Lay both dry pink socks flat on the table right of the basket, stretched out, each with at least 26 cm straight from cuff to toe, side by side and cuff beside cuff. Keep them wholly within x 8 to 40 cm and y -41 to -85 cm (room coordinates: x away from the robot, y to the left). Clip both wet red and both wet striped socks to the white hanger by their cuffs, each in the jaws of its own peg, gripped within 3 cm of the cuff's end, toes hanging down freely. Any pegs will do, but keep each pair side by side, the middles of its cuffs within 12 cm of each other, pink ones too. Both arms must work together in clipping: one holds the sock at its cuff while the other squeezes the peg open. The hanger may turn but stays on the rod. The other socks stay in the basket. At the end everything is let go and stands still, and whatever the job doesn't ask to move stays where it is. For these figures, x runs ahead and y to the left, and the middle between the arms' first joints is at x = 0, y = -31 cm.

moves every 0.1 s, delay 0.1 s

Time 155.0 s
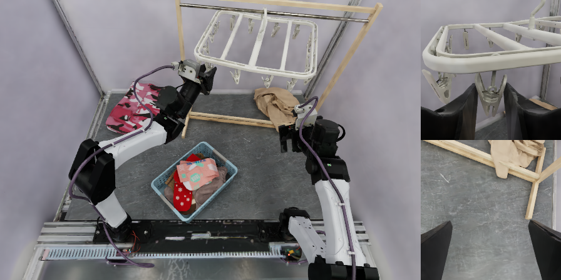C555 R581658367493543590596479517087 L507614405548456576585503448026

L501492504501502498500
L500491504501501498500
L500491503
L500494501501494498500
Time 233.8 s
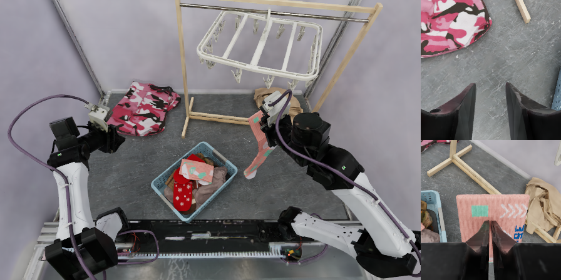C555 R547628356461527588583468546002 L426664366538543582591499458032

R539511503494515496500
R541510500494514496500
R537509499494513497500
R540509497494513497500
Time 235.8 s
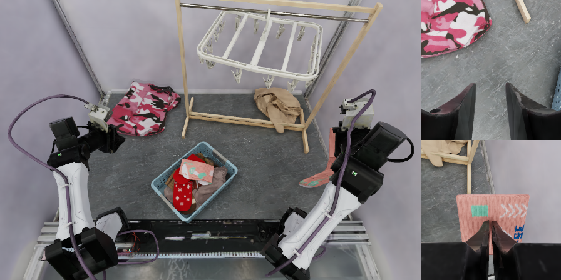C555 R608632344530539587593466484002 L426664366538543582591499458032

R507515499496491503500
R504514500496492503500
R508513498497494503500
R506512499497495504500
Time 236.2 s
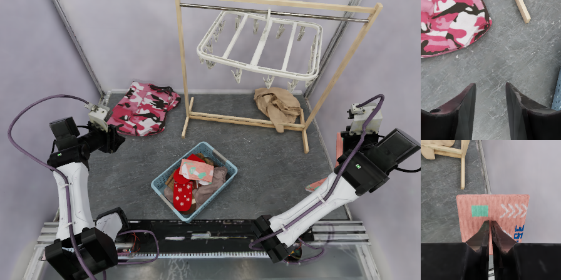C555 R613634342529540587593465485002 L426664366538543582591499458032

R504512500497495504500
R503511500497495504500
R503510499498496504500
R504510498498497505500
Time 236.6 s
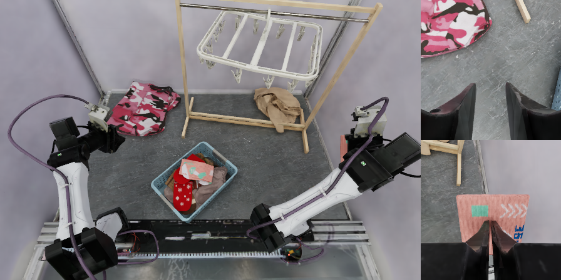C555 R615635341528541587593465486002 L426664366538543582591499458032

R504511499498497505500
R504511499498497505500
R503510500498496505500
R500509501499496505500
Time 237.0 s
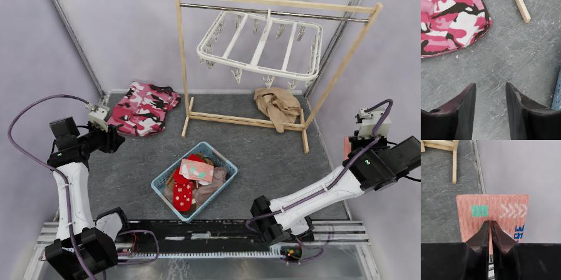C555 R618635339530542586592464485002 L426664366538543582591499458032

R498509502499496506500
R496508503499496506500
R495508503499497506500
R496508502499497506500
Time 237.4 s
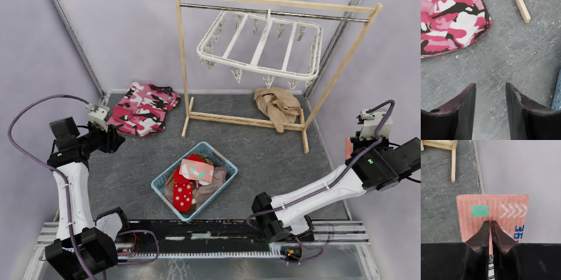C555 R618635339529542586592464486002 L426664366538543582591499458032

R496509502499497506500
R497508502499498505500
R498506502499498504500
R498503501
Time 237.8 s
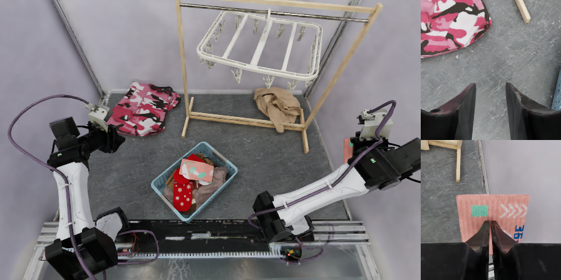C555 R618637340526543586594468488002 L426664366538543582591499458032

R498502500
hold
hold
hold
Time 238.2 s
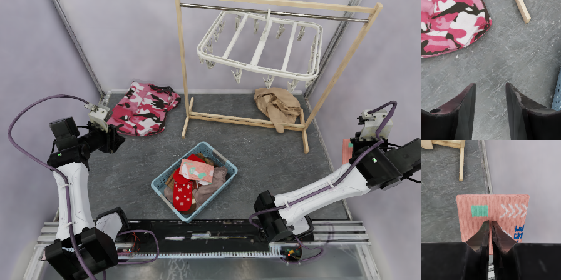C555 R617638340525544586594469489002 L426664366538543582591499458032

hold
R500503504
R500507508501499499500
R500511512502498499500
R503515514
R507514518501500500500
R508511523501499499500
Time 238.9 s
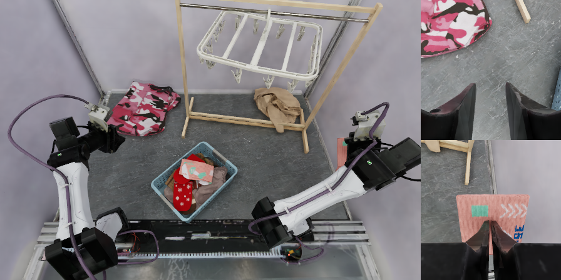C555 R615641344519543588595470494002 L426664366538543582591499458032

R509509527502499499500
R510509530502499499500
R511510532503499499500
R511510534503499499500
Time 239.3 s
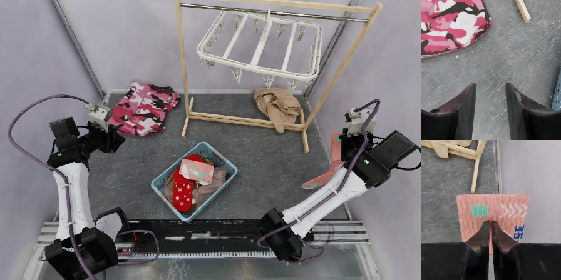C555 R614644352512542590595470501002 L426664366538543582591499458032

R511509534503499499500
R510507535503498498500
R510506535504498498500
R509507535504498498500
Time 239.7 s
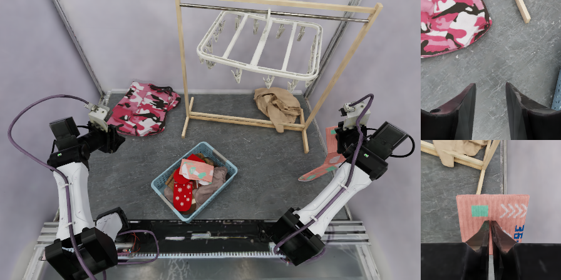C555 R614647361505541591595471508002 L426664366538543582591499458032

R507507533504498498500
R507510529503499499500
R507506525503499498500
R507502517503501498500
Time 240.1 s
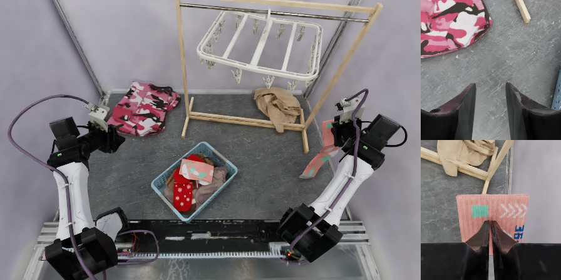C555 R614650370499540592595472513002 L426664366538543582591499458032

R507502515503501498500
R505502514503501498500
R504503514
R503505515502501499500
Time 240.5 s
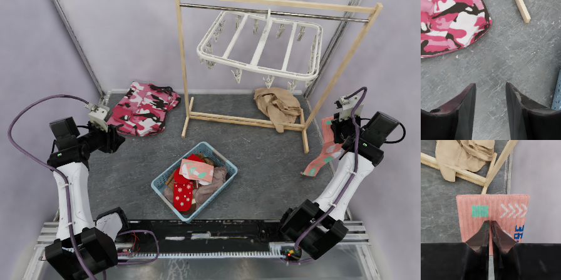C555 R615650373498538593594470514002 L426664366538543582591499458032

R504506514501501500500
R505506514501501500500
R505505511
R504503509
